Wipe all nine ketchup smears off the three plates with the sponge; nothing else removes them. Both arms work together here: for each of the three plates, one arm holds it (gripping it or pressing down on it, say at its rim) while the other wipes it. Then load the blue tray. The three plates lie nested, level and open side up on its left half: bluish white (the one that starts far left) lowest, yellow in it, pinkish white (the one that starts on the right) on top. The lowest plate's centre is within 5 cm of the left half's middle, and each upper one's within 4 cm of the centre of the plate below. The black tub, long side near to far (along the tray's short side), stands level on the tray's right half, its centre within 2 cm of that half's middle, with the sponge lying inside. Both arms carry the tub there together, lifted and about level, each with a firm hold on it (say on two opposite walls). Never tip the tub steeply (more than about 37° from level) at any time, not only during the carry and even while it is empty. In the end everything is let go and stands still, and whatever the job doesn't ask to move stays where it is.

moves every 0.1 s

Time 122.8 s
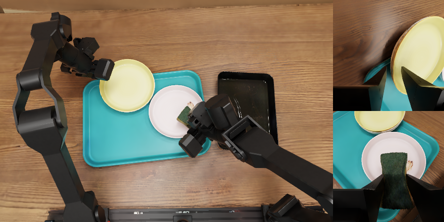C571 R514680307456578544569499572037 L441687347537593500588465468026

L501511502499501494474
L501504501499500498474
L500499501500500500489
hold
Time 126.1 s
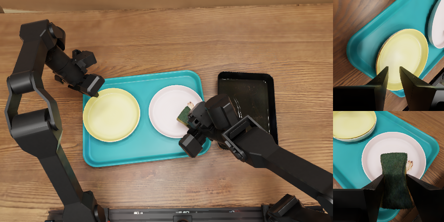C571 R514680307456578544569499572037 L442681329537590476577456454020

L565504505
L565504506501500501500
L564503506501500501500
L565503506502500501500
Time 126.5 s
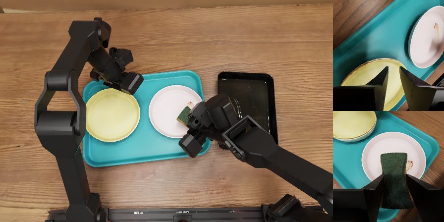C571 R514680307456578544569499572037 L468682331535591477578459453020

L551502505
L537502504
L517501502
L505501501
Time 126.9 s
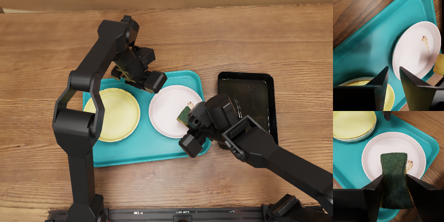C571 R514680307456578544569499572037 L481683333534591478578460453020

hold
hold
hold
hold
R497504503 L504508498
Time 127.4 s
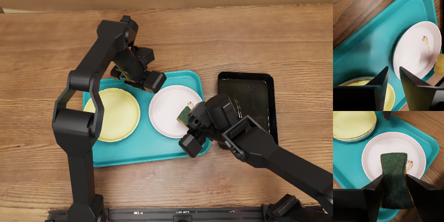C571 R514680307456578544569499572037 L481683333534591478578459453020

R493506506 L507517496
R489509510 L508520495
R488511513 L506518496
R487511514 L505516496
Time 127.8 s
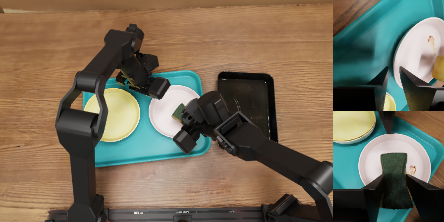C571 R510684311455578544569498573037 L484690331534592478578460452020

R487512513 L505515497
R489512510 L503508499500500501480
R492513508 L501502500500500501480
R495511505 L500499500500500500494
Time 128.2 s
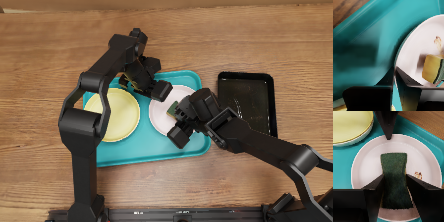C571 R506688314455578544569498573037 L485693330533592479578461452001

R497510503
R499510500
R500511499
R501511499
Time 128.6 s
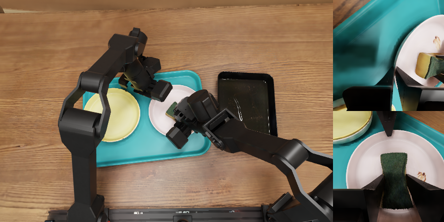C571 R505692315455578544569498573037 L485693330533592479578460452001

R501510499
R505507501499498499500
R510504504499495499500
R510503513499489499500
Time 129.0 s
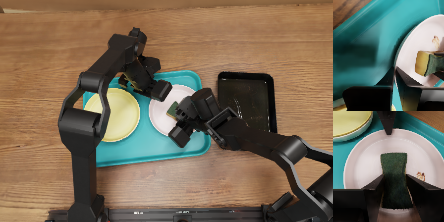C571 R506693317452577541564499577037 L485693331533592479578460452001

R508503522500485498500
R501502526500485498500
R496503525499486498500
R497504515499493499500
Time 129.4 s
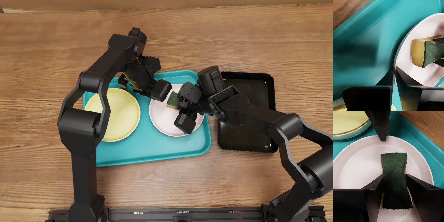C571 R506692326445577532548498588037 L485693331533592479579461453001

R500504504
R505505487499506499500
R508505477498511500500
R505505472498515500500
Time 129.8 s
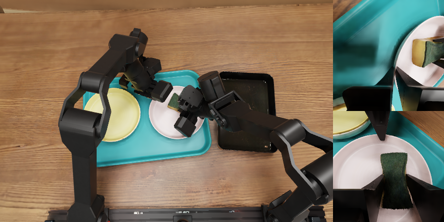C571 R507692324447577536553497584037 L485693330533591477578460452001

R500505471498517500500
R495505477498513500500
R493505485498509500500
R500504496499501499500
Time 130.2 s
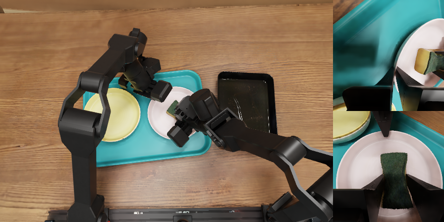C571 R506692316454577545568498573037 L485693330533592478578460452001

R507504501499495499500
R509504512499489499500
R507504520499485498500
R501503525499485498500
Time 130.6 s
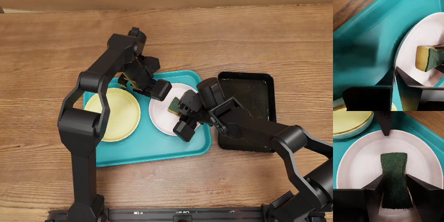C571 R507693322448577536555499583037 L484693331533592479579461453001

R496502525499486499500
R497503516500493499500 L501500499
R500504504
R505505487499506499500
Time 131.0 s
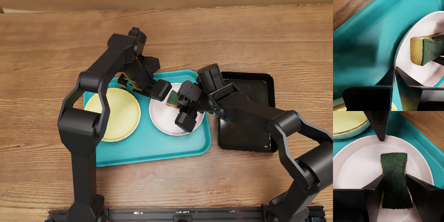C571 R506693327445577532548498588037 L485693331533592479579461453001

R508504477498511500500
R505505472498515500500
R500505471498517500500 L498500501
R495505478498514500500
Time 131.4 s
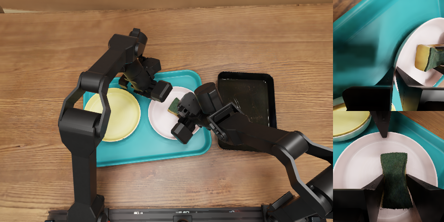C571 R507692318452577543565498576037 L485693330533592477578460452001

R493506485498509500500
R496492492498504499500
R500479495
R510472490
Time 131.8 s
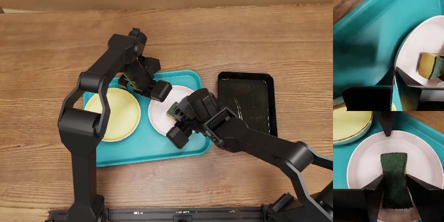C571 R506690314457579543569499572037 L485693330533592478578460452001

R518471485
R522481480
R522488479
R512495487
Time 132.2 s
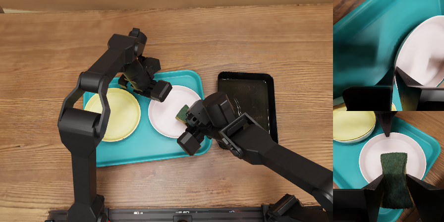C571 R514680308456579544570499572037 L485693330533592478578460452001

R504499496
hold
hold
hold
R516497504500508500500
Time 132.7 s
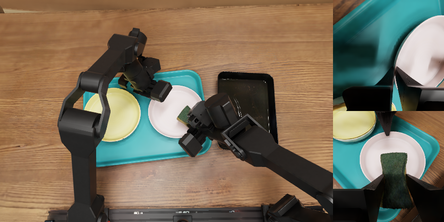C571 R515680307456578544570499571037 L485693330533592478578460452001

R533494509500517500500
R554494514500528500500 L500486500500499501499
R567495517500535501500 L500472501
R573498518499538501500 L491465500500498501499
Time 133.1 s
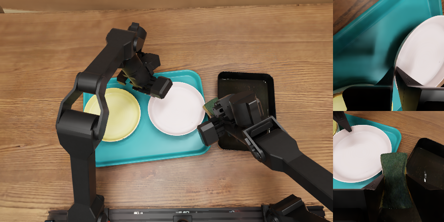C571 R537677313477578558592499539037 L484686331533592479579461453001

R573499519499538501500 L481466498
R559500515500530500500 L457481496499498501499
R545499511501523500500 L440495495
R522500505500512500500 L430503494500498501499
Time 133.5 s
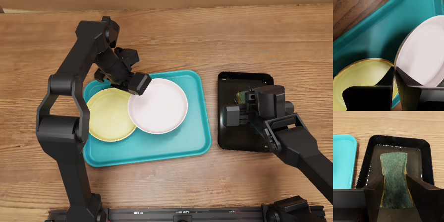C571 R559677318500578562600499501037 L466679329533592479581461456001

R507500502500504500500 L430502493500498501499
L431501493500498501499
L431501493499498501499
L444502495
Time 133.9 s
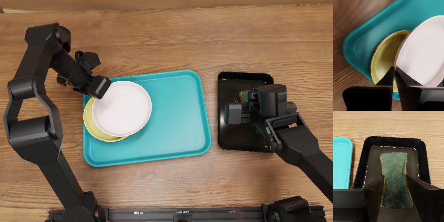C571 R560677318501578562600499499037 L439680327533592480582462458001

L458502496500499501499
L480501498
L494500500
hold
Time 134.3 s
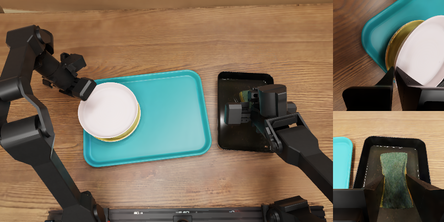C571 R560677318501578562600499499037 L431680326532593481583463458001

hold
hold
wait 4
R500514500 L500508500
R500527500 L500516500
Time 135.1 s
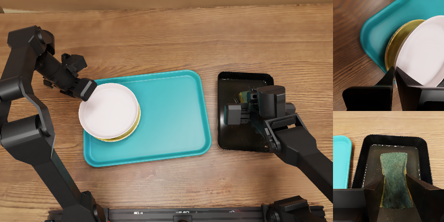C571 R560680318501578562600499499037 L431682326532593480583462458001

R500532500 L500520500501499500499
R501530501 L500520501
R500525501 L500511500501500500521
R500521500 L501503500501500499521
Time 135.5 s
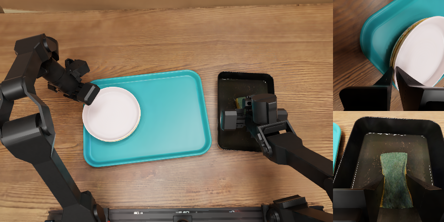C571 R560691318501578563600499499037 L431688326532593482583463458015

R500510500500499500520 L501500500500500499517
R500504499499499500520
R500500500499500500512
hold
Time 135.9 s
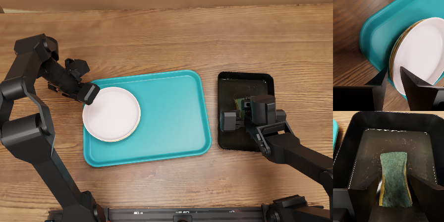C571 R560693318501579562600499500056 L432688326533593482583463458022

hold
hold
hold
R500497500 L498485501500500500506
R500493500 L497472501500500500506
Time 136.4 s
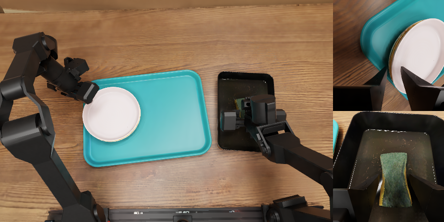C571 R560692318501579562600499500056 L431684327533593482583462458027

R500488500 L508468500502499501500
R500484500 L520472497503497501500
R501481500 L542486493504494501500
R501478500 L557497489505492501500
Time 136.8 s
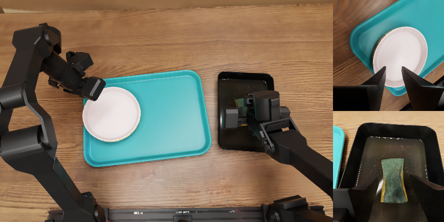C571 R560687318501579562600499499056 L439675325532594486585465460028

R504481501498500501472 L565503488506491501500
R507485503497500502472 L566501488507490501500
R513491505493500503485 L565501488507490501500
R517493506490501504507 L566501488507491501500
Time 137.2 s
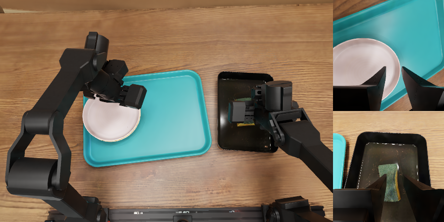C571 R564680320499582557600502498028 L469675320531595501591471470028

R521496507487501504500 L565502487507491501500
R524497508486501505500 L565502487507490501500
R525497509486500505500 L566502487506490501500
R525496510486501505500 L565501488507491502500
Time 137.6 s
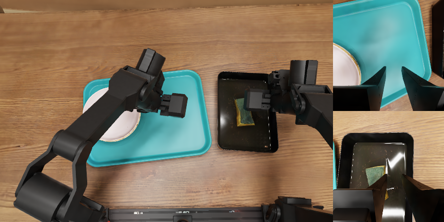C571 R573679324494591540600508496027 L495676314527595513595476479028

R523496509486501505500 L565501488507491502500
R523497508486501505500 L565501488507490501500
R519498507489500504500 L564501489507490501500
R516498506491500504500 L564502488506490501500
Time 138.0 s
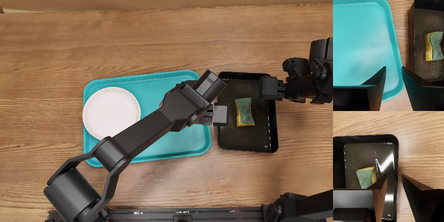C571 R582678327488596524599514493027 L522677309522594526597480489028

R511498505493500503500 L551501491505493501500
R508498503495500502500 L538501492504495501500
R504499501 L517500498502497501500
L505500500
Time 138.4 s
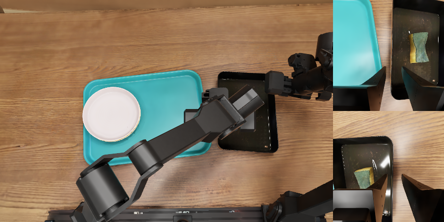C571 R585678328486597518598516491027 L535678307519593532598482494028

hold
hold
hold
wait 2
R498510500 L503510500
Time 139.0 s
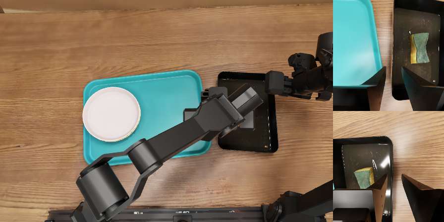C571 R585678328486597518598516491027 L534678307519593531598482494028

R495520501 L506520499
R495524501 L505524499
R497522500 L503522500
R499519500 L502519500
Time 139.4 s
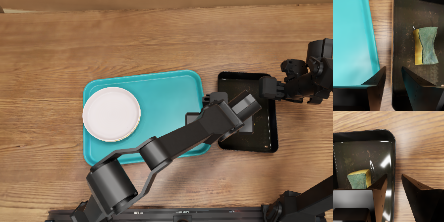C571 R583687328486597518598516492027 L536687307519593531598482494028

R500519500 L500519500
R500511500500500500473 L500511500500500500472
R500504499500500500473 L500504500500500500472
R500500499500501500487 L500500500501500500488
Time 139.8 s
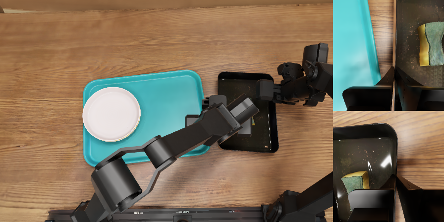C571 R582691328485597518598517492000 L536691306519593531598482493001

hold
hold
hold
hold
R500490500 L499490500
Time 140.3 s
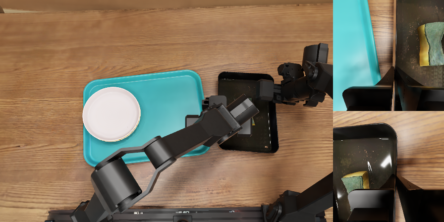C571 R582690328485597518598516491001 L536690306519593532598482493001

R500481500 L499480500
R494475502500499500500 L493475500
R487475502 L487476500500499500499
R468484503500497500500 L470487498499497500499
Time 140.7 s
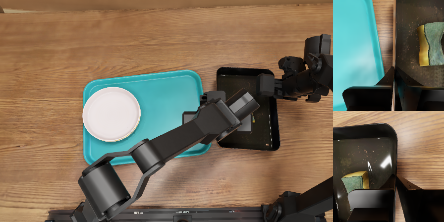C571 R578682328485597517598517493001 L532681306519593532598482494001

R453493505501496500500 L456496497500496500499
R446499506501495500500 L449502498500495501499
R446499505500495500500 L450501498500495501499
R446498506500495500500 L450501498500495500499
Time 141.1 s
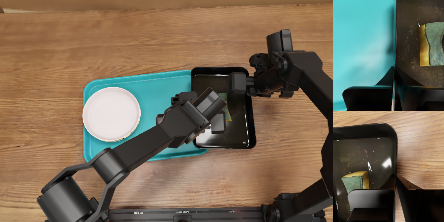C571 R557681330484597516599516499001 L513681305516593533599483501001

R445499506501496500500 L449501497500495500499
R446499505501496500500 L450501498500495500499
R446499505500495500500 L450501498500495500499
R447498505500495501500 L451500498500495500499
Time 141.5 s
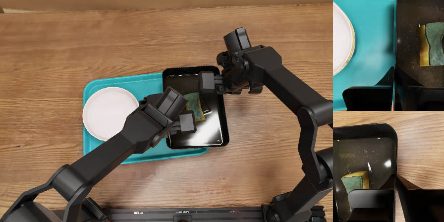C571 R535681332483597515599516506001 L492681304514593533598482508001

R447499505500495501500 L452501497500496500499
R463505504 L467507498500497500499
R479512502 L482513499
R494510501 L494509500
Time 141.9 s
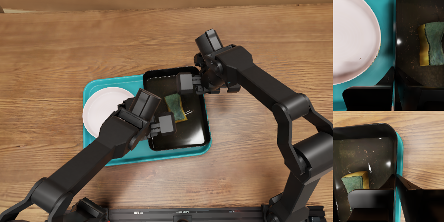C571 R522684333482597514598516510001 L481683303513593534598482511001

R498503501 L498503501
hold
hold
R500506501 L500506501
R500513501 L500513501
